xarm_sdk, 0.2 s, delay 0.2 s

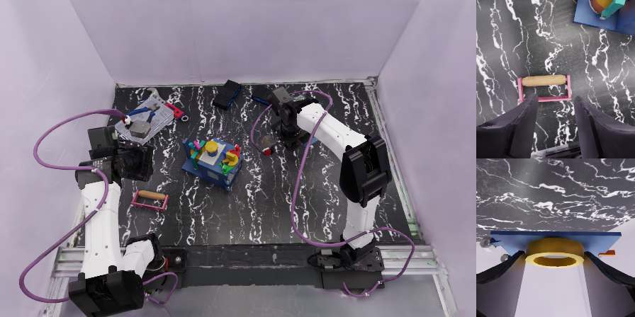R 403 -181 140, 31 -20 -93, 83 53 16, 60. L 228 315 205, 62 -17 -77, -26 -97 0, 36. Camera -178 29 962, 50 1 -87, -1 -100 -1
right.set_servo_cartesian([402.6, -181.5, 140.4, 170.3, 19.4, 119.1])
right.set_gripper_position(590)
left.set_servo_cartesian([228.4, 315.0, 205.1, 179.8, -39.8, -14.9])
left.set_gripper_position(359)

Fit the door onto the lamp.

right.set_servo_cartesian([359.3, -151.5, 182.8, 152.2, 17.4, 98.0])
right.set_gripper_position(190)
left.set_servo_cartesian([228.3, 315.0, 204.9, 179.7, -39.7, -14.9])
left.set_gripper_position(358)
